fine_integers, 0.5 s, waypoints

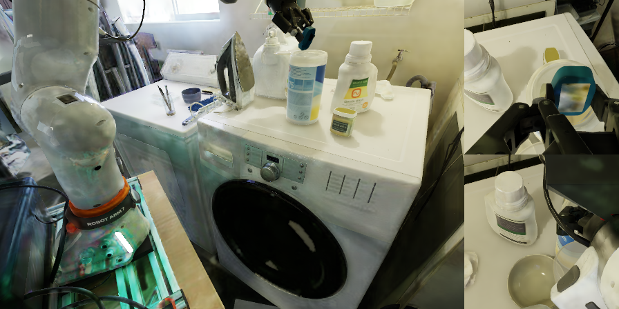R 644 50 254, 4 -74 -67, -100 -6 1, 43. Camera 90 -485 361, 38 73 -56, 86 -50 -8
64439,4961,25444,17832,-16760,7899,4275

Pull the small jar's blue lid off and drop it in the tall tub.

64465,4968,23612,17860,-16767,7895,232
